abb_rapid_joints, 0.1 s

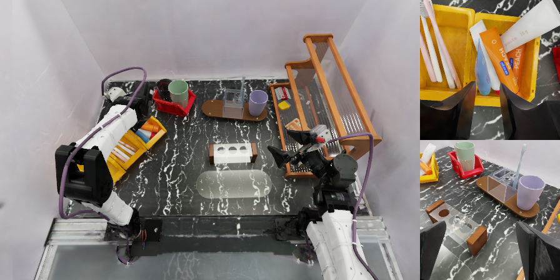R joints -5 27 16 15 -43 3, 244 -212 227, 79 61 5, 61 -79 0, 90. L joints -10 95 75 -45 -42 -60, 380 326 147, 44 59 -68, 84 -53 8, 27. Camera -123 11 849, 51 2 -86, 0 -100 -2
T_ROB_R: MoveAbsJ [-5.3,26.5,15.6,15.2,-42.9,3.1], vmax, fine, tool0;
T_ROB_R: g_MoveTo 89.9;
T_ROB_L: MoveAbsJ [-10.0,94.5,75.0,-45.4,-41.6,-60.3], vmax, fine, tool0;
T_ROB_L: g_MoveTo 27.3;

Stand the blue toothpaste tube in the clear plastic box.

T_ROB_R: g_MoveTo 90.2;
T_ROB_L: MoveAbsJ [-8.8,92.1,70.4,-39.9,-39.2,-57.9], vmax, fine, tool0;
T_ROB_L: g_MoveTo 27.2;
